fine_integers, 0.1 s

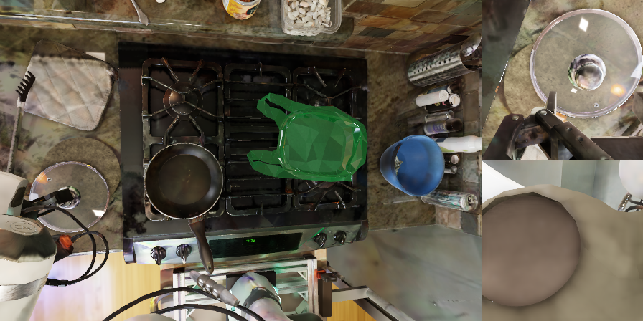R 345 510 134, 0 -2 -100, -43 90 -2, 78. Camera 452 209 770, -1 -21 -98, 0 -98 21
34490,50973,13357,6935,-30624,274,7802

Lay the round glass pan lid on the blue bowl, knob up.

34443,51578,9560,6944,-30666,44,7843
